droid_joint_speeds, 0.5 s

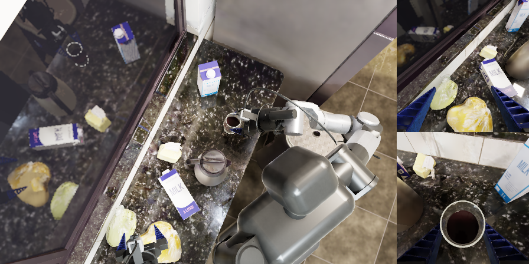R joints -11 -53 21 -133 -44 55 -83, 376 -118 113, 56 53 -64, 69 -73 0, 65. L joints 66 50 70 -131 124 52 137, 240 419 285, 75 -29 -59, -39 -92 -4, 103. Camera 159 244 1541, 18 -15 -97, -61 -79 1

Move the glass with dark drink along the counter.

[-0.26, 0.33, 0.10, 0.15, 0.38, 0.29, 0.30, 0.77, 0.00, 0.00, 0.00, 0.00, 0.00, 0.00, 0.00, 0.00]
